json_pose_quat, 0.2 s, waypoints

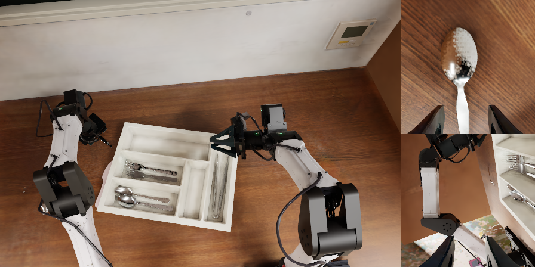R 380 -78 205, 11 98 -18, -29 -14 -95, 27. L 542 339 30, 22 2 -97, 68 -72 14, 37. Camera 59 -16 917, 45 -3 -89, -10 -99 -2
{"right": {"position": [0.380, -0.078, 0.205], "rotation": [0.639, -0.753, 0.146, 0.051], "gripper": 0.027}, "left": {"position": [0.542, 0.339, 0.030], "rotation": [0.035, 0.922, 0.371, 0.108], "gripper": 0.037}}

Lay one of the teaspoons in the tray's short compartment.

{"left": {"position": [0.538, 0.341, 0.014], "rotation": [0.029, 0.918, 0.384, 0.101], "gripper": 0.038}}
